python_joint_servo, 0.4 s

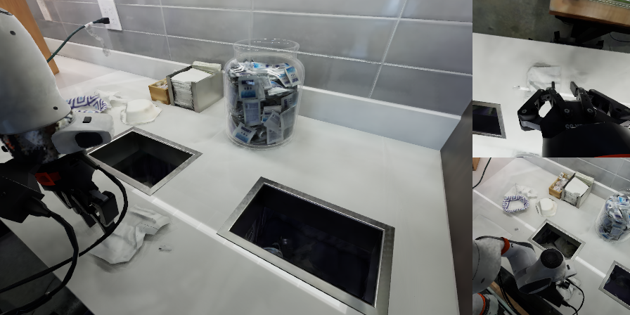R joints -30 -8 -3 -162 -8 158 -37, 314 -211 22, 0 -7 -100, -19 98 -7, 44. Camera 245 -575 381, 64 46 -61, 58 -82 -1
arm.servo_j([-0.528, -0.137, -0.055, -2.830, -0.141, 2.751, -0.648])
arm.gripper.move(0.044)

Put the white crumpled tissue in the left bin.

arm.servo_j([-0.530, -0.110, -0.051, -2.803, -0.174, 2.766, -0.597])
